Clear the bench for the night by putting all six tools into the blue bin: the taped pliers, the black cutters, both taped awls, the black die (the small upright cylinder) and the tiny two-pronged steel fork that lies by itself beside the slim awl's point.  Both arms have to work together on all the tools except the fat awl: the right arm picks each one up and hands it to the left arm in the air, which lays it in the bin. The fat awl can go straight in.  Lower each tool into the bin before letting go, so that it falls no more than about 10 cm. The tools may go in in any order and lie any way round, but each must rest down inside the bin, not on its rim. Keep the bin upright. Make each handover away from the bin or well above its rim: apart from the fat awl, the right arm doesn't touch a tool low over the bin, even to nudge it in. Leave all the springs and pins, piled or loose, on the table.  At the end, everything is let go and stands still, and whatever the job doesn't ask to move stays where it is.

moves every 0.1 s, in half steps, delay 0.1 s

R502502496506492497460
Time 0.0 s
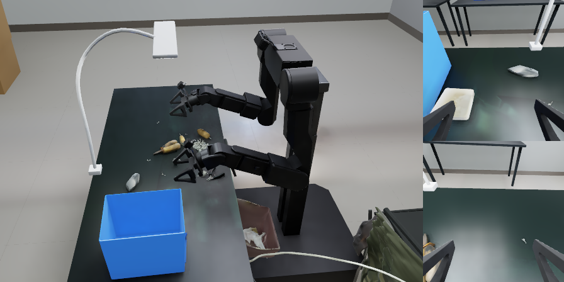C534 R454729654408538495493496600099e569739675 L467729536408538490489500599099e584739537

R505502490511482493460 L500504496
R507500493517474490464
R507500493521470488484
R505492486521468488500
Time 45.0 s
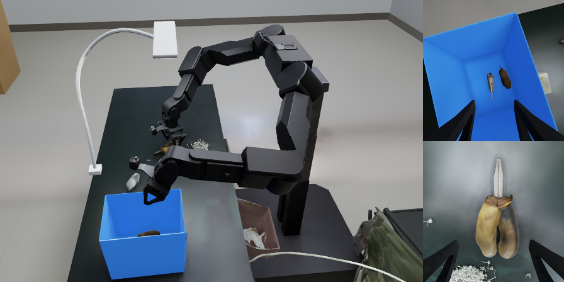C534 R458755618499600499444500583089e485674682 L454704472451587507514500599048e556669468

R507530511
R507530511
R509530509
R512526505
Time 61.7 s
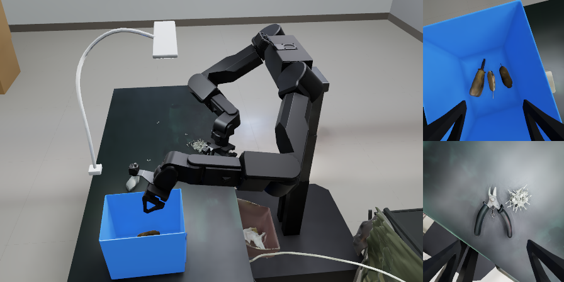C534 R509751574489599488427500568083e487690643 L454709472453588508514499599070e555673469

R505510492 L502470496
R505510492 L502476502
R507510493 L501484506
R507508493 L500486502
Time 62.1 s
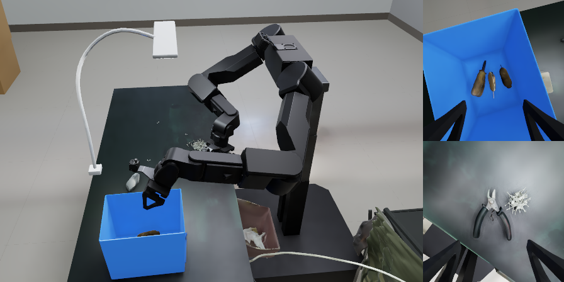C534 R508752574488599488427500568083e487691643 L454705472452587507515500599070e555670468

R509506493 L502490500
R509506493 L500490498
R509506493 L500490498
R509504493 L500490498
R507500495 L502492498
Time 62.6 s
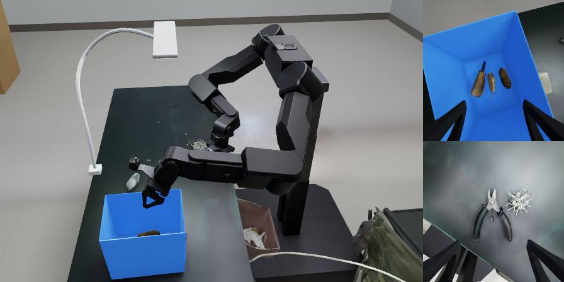C534 R509753573488599488427500568083e487691642 L454704472451587508515500599070e555670468

hold
hold
hold
hold
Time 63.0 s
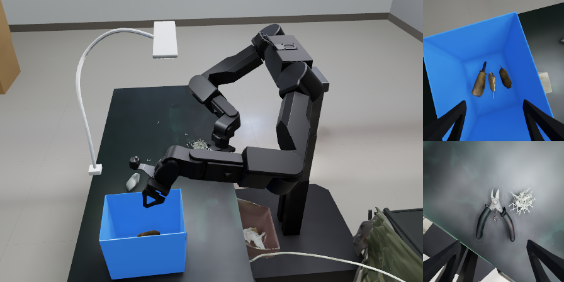C534 R509753573488599488426500567083e488692642 L454703472451587507515500599070e556669468

R500510502500498500500
R499520506500494500500
R497530508
R491530511
R487526513
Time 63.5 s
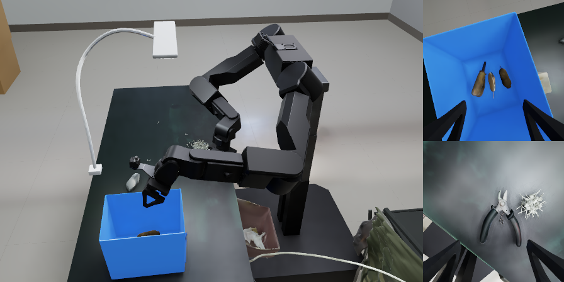C534 R511755571489598486423501564083e489693642 L454703472451587507515500599070e556669468

R487522513
R487522513
R487522513
R487522513
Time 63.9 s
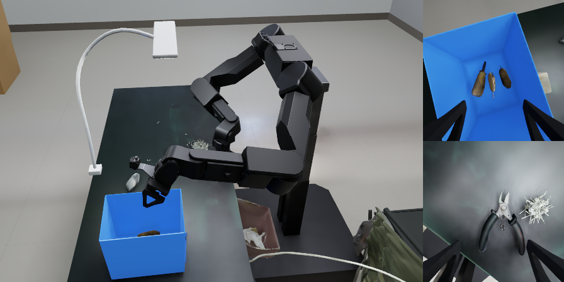C534 R510759571489598486423501564083e490695642 L454703472451587507515500599070e556669468

R486518515
R488512515
R488508515
R488506515
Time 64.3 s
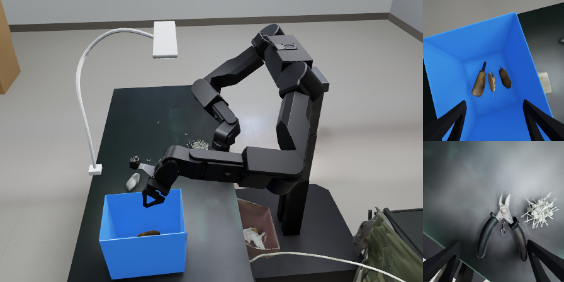C534 R510761571489598486424500565083e490696642 L454703472451587507515500599070e556669468

R490506515
R490506515
R493504511
R496502504
hold
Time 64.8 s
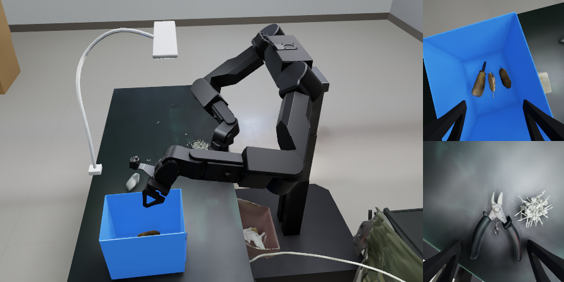C534 R509761572489599487424500565083e490697643 L454703472451587507515500599070e556669468

hold
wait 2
R500500500500500500460
R500500500500500500460
R500500500500500500460
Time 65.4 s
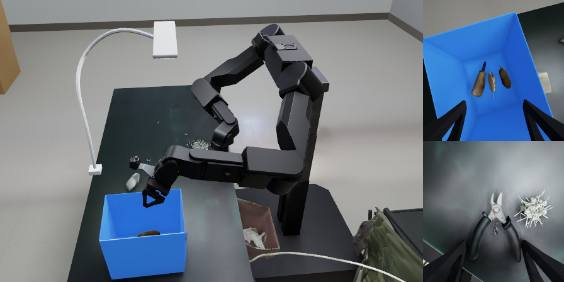C534 R509761572489599487424500565061e490697643 L454703472451587507515500599070e556669468

R500500500500500500460
R500500500500500500463
R500500500500500500464
R500500500500500500464
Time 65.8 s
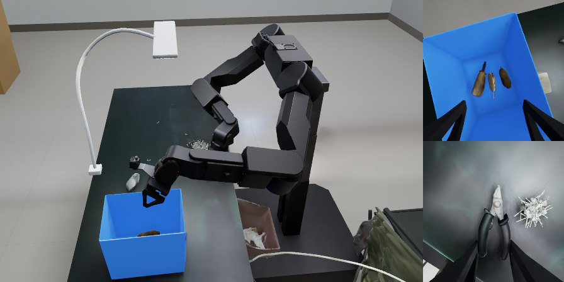C534 R509761572489599487424500565037e490696643 L454703472451587507515500599070e556669468

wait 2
R500470500 L500496524503508506490
R500442500 L499492548505518513490
R494416495494494503490 L503494565503524514494
R485404490487490507490 L507498569505524513500
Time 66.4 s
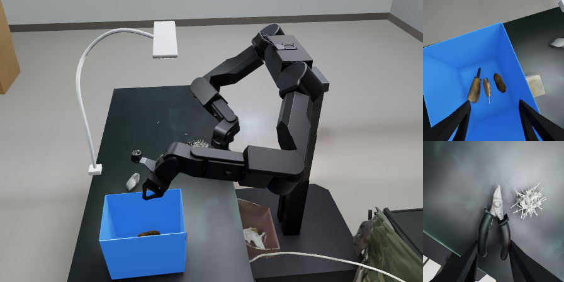C534 R509757574489599489425499566037e489694644 L453701478446583513523499597060e557669468

R489418493488492503490 L506498561505520511500
R478434500481490506490 L506494563505522513500
R468442503475486508490 L507496569507526515500
R469454509479490506490 L508500557505520511500
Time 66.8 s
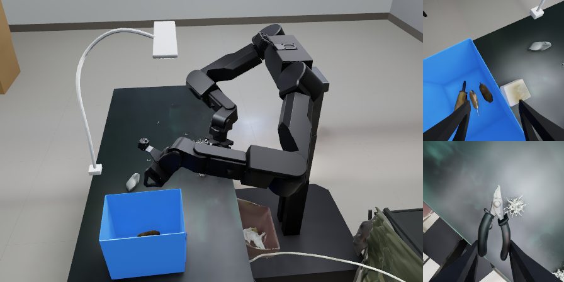C534 R507745573488597478420503561037e485687648 L453699491441577525538499592060e558671468

R463456508479490508490 L510500557507520509500
R468454501473482509490 L511496569511526511500
R469460507477490508490 L508500559507520509500
R465464512479492508490 L510502559509520507500
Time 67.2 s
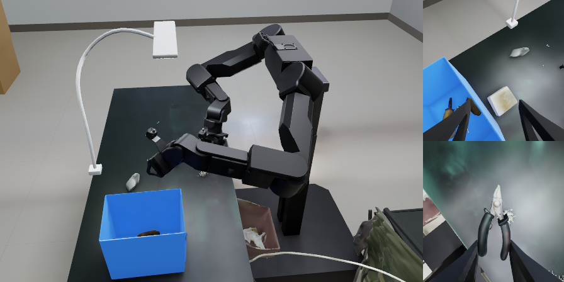C534 R500739575486592463415508552037e485686662 L455697502440571538552498585060e559672468

R470460501473484509490 L513500574513528509500
R473466505479490506490 L510506563511522507500
R469470513481492506490 L510508563511522507500e491534511
R472462501473482507490 L515502572513528507500e486536515
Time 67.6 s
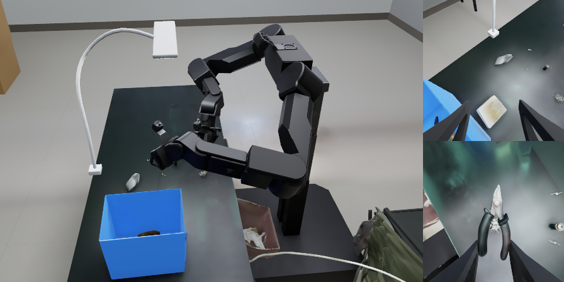C534 R494734576485584448410510543037e486684674 L458695513443565551565498576060e558674469

R467468509479492506490 L510502563514520505500
R456474516483496506490e515494552 L510504561513520507500
R461466504475486510490 L517502568515526508500
R465474507479492506490 L512504560512520503500
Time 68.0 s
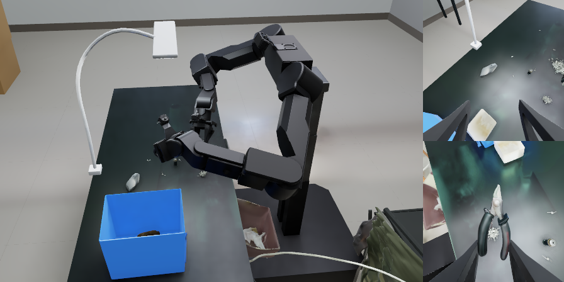C534 R490727576489573433405512529037e488683684 L460694525449557565577496564060e556678470

R458482516483496504490 L512506562512522505500
R463470506475488506490 L517504570513528507500
R463474508481492506490 L510504559514520505500
R452476515483496506490 L508504561514520505500
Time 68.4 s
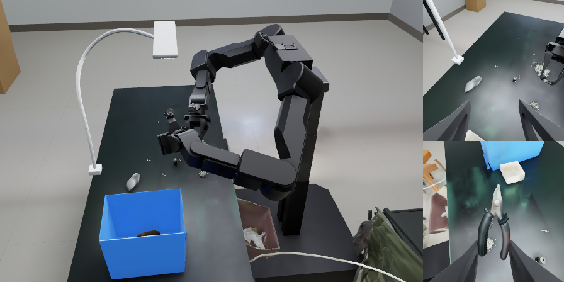C534 R485723578492561421403512519037e491681692 L464693537458549576587496550060e553682473

R457466508475488510490 L513500566513526507500
R457468508481492508490 L508504559512520505500
R449472511485496509490 L504502559514520505500
R451460507477490512490 L508500563515524508500
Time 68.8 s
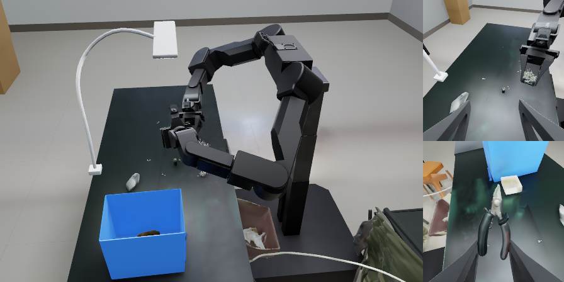C534 R481720579498549413401512509037e493680696 L467692548469541586594498535060e548687477

R453462507481492510490 L500504560514518503500
R447468511483496510490 L498510564514516503500
R451462509479492512490e500496502 L497514566514518505500
R453464507481492510490 L495516568516518504500
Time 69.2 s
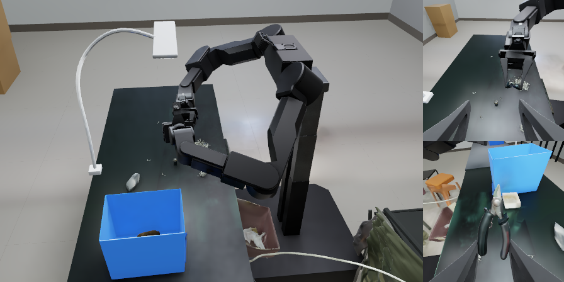C534 R476715581504536407400507498037e493678697 L469693559480532592598500521060e542692482

R449466505479494508490 L493522570516516502500
R462474502481490508490 L490526561514512499500
R464474498485494507490 L490524555514508499500
R477476488491498505490 L491520545508504499500
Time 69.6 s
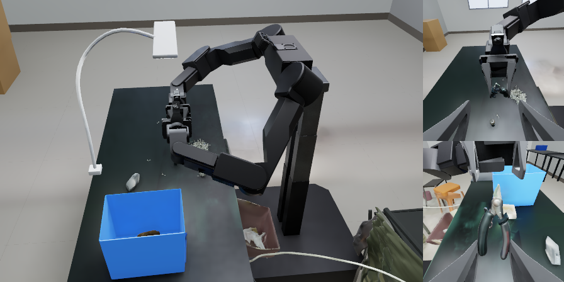C534 R469711584509523403400503492037e493678698 L468695572490523597599502510060e535699490

R490474483495498506490 L492518535504500496500
R498476482498496504490 L493516525
R498476484498498504490 L497514526
R498476482496498504490 L498514524
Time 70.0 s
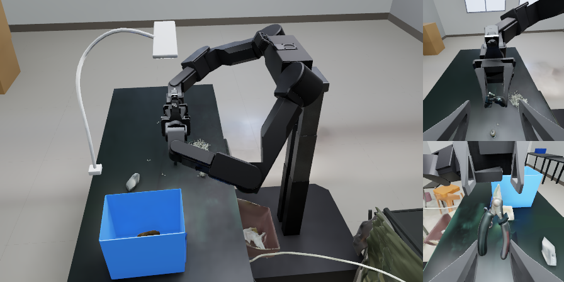C534 R467711584509522403400502492037e493678697 L467697578491521597600502509060e532702495

R502478484496496504490 L500512524
R501482486 L500512522
R499488494 L502512522
R498496498 L502512522
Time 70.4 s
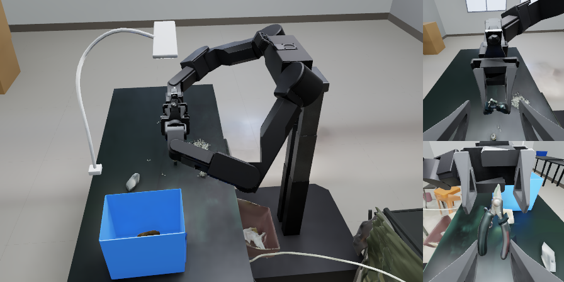C534 R467708582510521403400500490037e492677696 L467698580490521597600502509060e531703497

L502512524
L502510518
L505508513
L503508506
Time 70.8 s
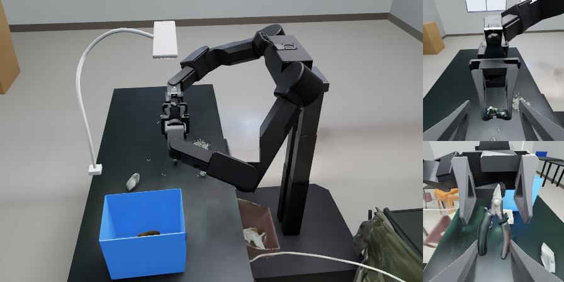C534 R467708582510521403400500490037e492677696 L466698583491521597600501509060e531704499

L503508506
L503506506
L503506506
L501506506
L502502504
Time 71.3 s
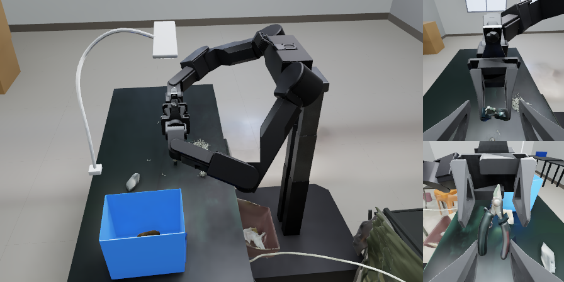C534 R467708582510521403400500490037e492677696 L467699583491521597600501509060e531705499

hold
hold
hold
L500500498500500500460
L500500500500500500460
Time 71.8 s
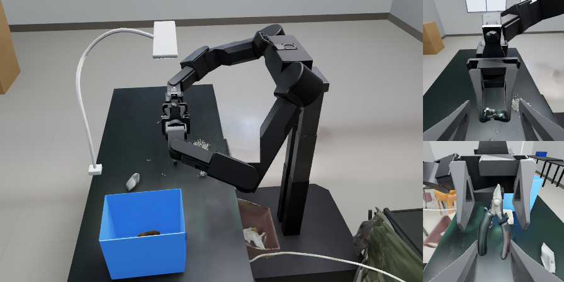C534 R467708582510521403400500490037e492677696 L467699584491521597600501509053e531706499

L500500500500500500460
L500500500500500500469
L500500500500500500470
L500500500500500500470
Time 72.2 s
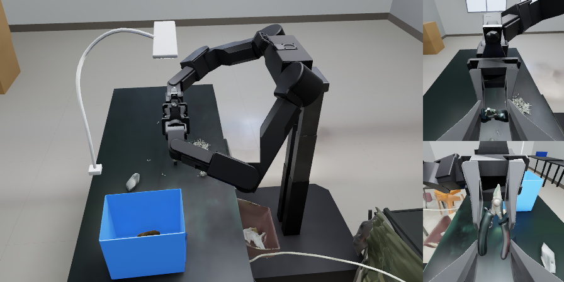C534 R467708582510521403400500490037e492677696 L467699584491521597600500509031e531706499

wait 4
R500500500500500500534
R500500500500500500534
R500500500500500500531
R500502500500500500511
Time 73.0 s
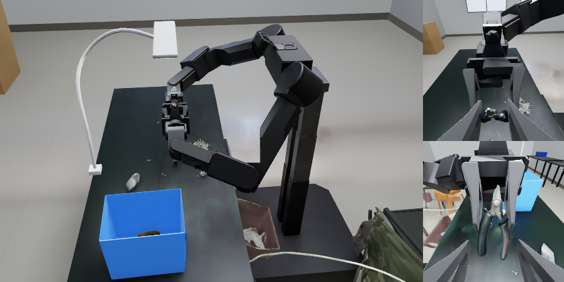C534 R467708582510521403400500490064e492677696 L467699584491521597600500509031e531706499

hold
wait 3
R499500512 L503494470
R500498520 L504488440
R496498520 L497494445
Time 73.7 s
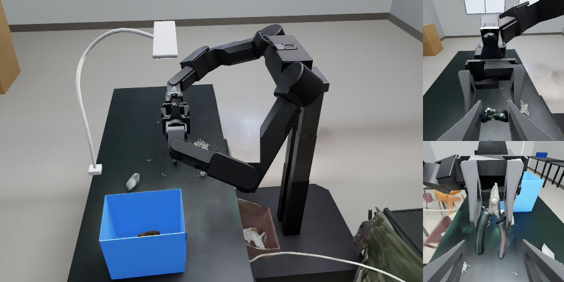C534 R467708582510520403401500489069e492677696 L468698582492519598600500508031e532705498

R493498527 L486498436490486495490
R492496535 L487492434491480493490
R490494537 L492492425488482495490
R490496535506504501483 L492492421487478493490
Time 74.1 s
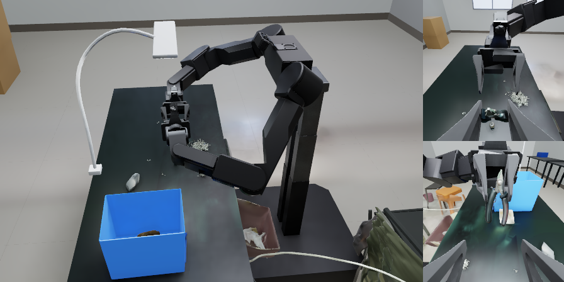C534 R467708585511521403401500489069e492677698 L466698571485523596599497516031e536700491

R495500532510502503483 L489498427485474490490
R499498528508500501490 L498498439486480495490
R500506524512500501500 L496498437487480493490
R500512518514502501500 L493496433487476491490
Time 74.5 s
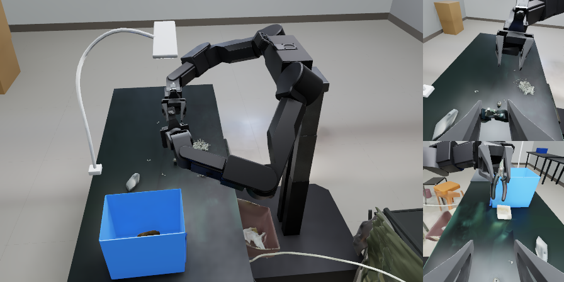C534 R465707589509525404400499490051e493674700 L464697558472533590594493532031e543695483

R502510516512502501500 L494496437487480493490
R503510514512500499500 L495496435487480493490
R501512514516500500500 L491496433487476491490
R499510512512500501500 L496494439489480493490
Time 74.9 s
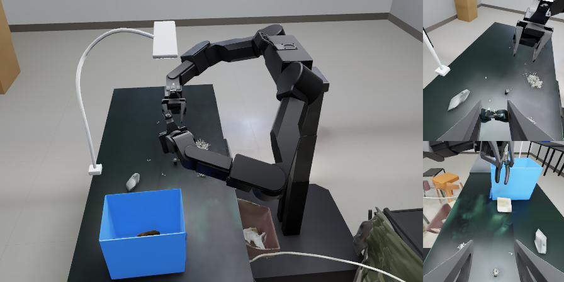C534 R465709590509534406400499490051e493672700 L461698546461543582588490547031e548690478

R501510508512500501500 L497496433487478493490
R503516506514500499500 L493498431487476489490
R508510505510500499500 L496496439487480493490
R506508503512500501500 L493492435487478493490
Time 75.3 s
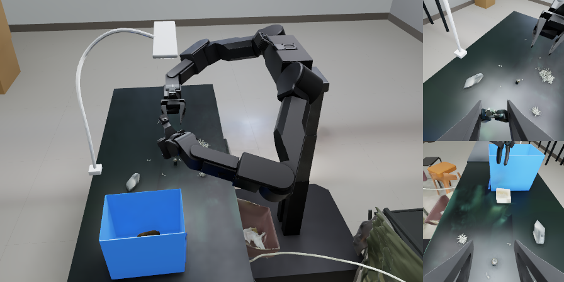C534 R464711591508542410400499491051e492670700 L460698534452552571578488561031e553685474

R510512501514498499500 L491494431485476490490
R508508499510498501500e496500496 L492492437486480495490
R509508495510496501500 L491488433486478495490e513484489
R511510493512498499500 L487488426485474492490
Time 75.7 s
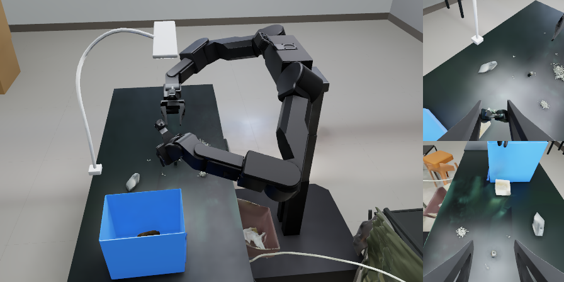C534 R464714592507550414400499492051e491668699 L458699523447561559567489573031e557681472

R509510493510498499500 L488486436488480495490
R509506495510496501500 L491490433487480493490
R508512497514498501500 L484488420487472493490
R508510497510498499500 L487488428487476493490
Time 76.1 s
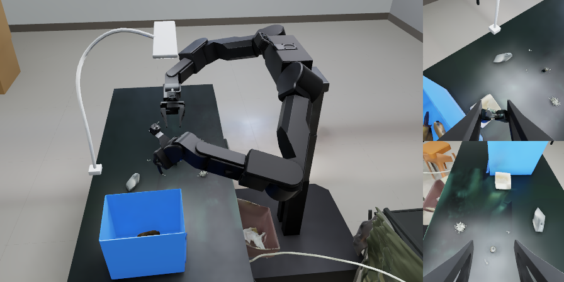C534 R463716591506557418400499492051e490668697 L456699512443569545555491583031e558679471

R513508495510496499500 L491494427487478491490
R509512495514498499500 L488496422487474491490
R509508495512498499500 L491500427489476491490
R511508495510498501500 L495504427489478489490
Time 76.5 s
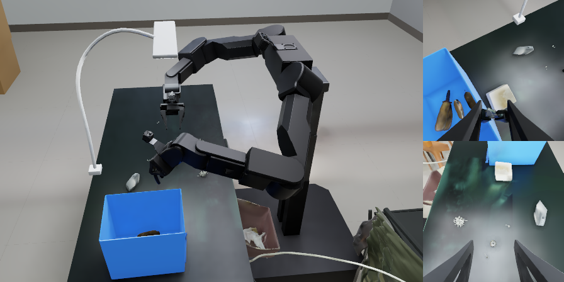C534 R463718591506564424400499492051e488666695 L454699499442576530541495591031e558677470

R508512499512498501500 L496512423487476487490
R510512497512496499500 L497512427491476489490
R511510495512496499500 L503520430493478487490
R507510495512498501500 L506530424492478483490
